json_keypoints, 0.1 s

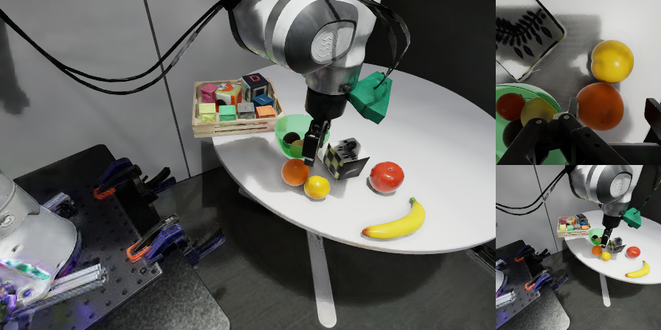R 541 -182 116, 1 -2 -100, -94 -35 0, 69. Camera 155 -388 493, 47 53 -71, 75 -66 0
{"arm": {"points": [539.8, -179.2, 236.1, 582.8, -166.3, 116.3, 500.0, -197.7, 115.9]}}

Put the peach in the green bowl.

{"arm": {"points": [539.3, -205.5, 227.0, 581.0, -189.8, 107.2, 499.1, -222.2, 106.9]}}
